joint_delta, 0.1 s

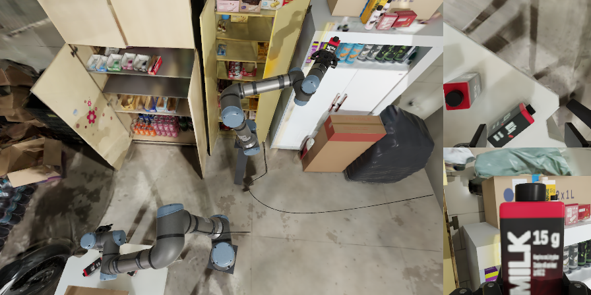R joints 108 -69 -100 -17 143 -2, -356 -633 931, -32 -94 -6, -94 33 -5, 51. L joints -70 -120 -92 -62 89 68, 635 512 252, -7 -4 -100, -75 -66 8, 80. Camera -11 518 1725, 11 -48 -87, -98 -22 0

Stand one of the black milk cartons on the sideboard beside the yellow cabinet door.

R656436638356400434460 L524397575558504505501
